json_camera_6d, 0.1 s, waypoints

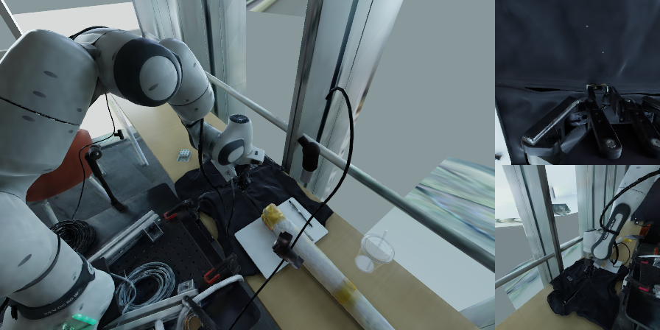R -25 90 996, 0 71 70, -56 -58 59, 24. Camera 804, 0 -72 -69
{"arm": {"position": [-0.025, 0.090, 0.996], "rotation": [-0.828, 0.391, -0.402, -0.561, -0.582, 0.589], "gripper": 0.024}}

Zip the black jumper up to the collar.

{"arm": {"position": [-0.051, 0.061, 1.031], "rotation": [-0.836, 0.377, -0.400, -0.549, -0.579, 0.602], "gripper": 0.010}}
